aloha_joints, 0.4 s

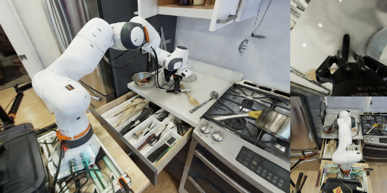R joints 12 53 -11 -81 19 137 34, 737 53 15, 6 7 -100, 67 74 9, 51. Camera -37 -506 632, 52 62 -58, 76 -65 -2
[0.207, 0.925, -0.191, -1.419, 0.331, 2.390, 0.595, 0.62]

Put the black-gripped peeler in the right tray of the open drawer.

[0.208, 0.914, -0.190, -1.437, 0.332, 2.397, 0.593, 0.14]
